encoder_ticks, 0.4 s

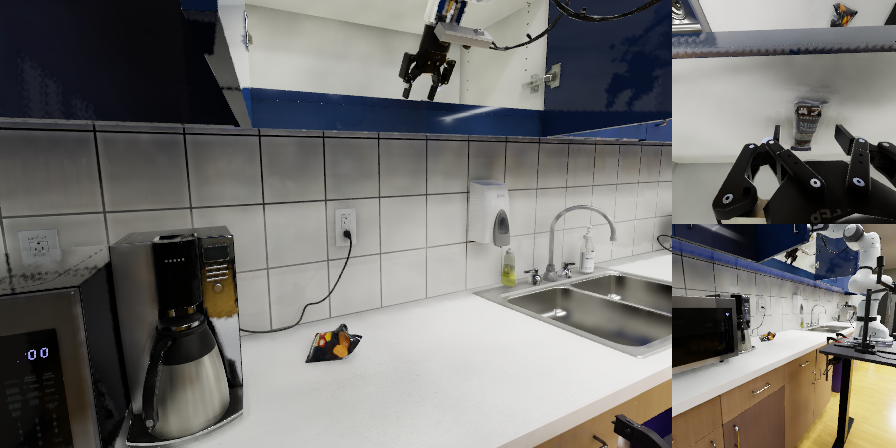R joints -48 10 45 -76 -5 114 -7, 700 -88 677, 52 0 -85, 0 100 0, 75. Camera -42 468 465, 91 -38 -13, -39 -92 -3
1503,2158,2558,1187,1996,3345,1974,75

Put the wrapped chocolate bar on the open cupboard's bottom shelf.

1431,1979,2509,1119,2172,3274,1876,87
